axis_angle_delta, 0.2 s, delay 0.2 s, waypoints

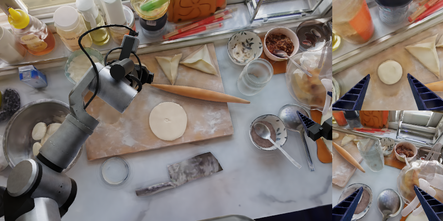R 337 -431 176, 76 28 -59, 36 -93 1, 103. L 566 41 71, 50 -23 -84, -42 -91 0, 76. Camera 201 8 1013, 22 -4 -97, -18 -98 0

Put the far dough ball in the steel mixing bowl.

left position: 0.3 -0.5 -1.0; rotation: 0.66 0.67 0.35 0.9; gripper: 7.6
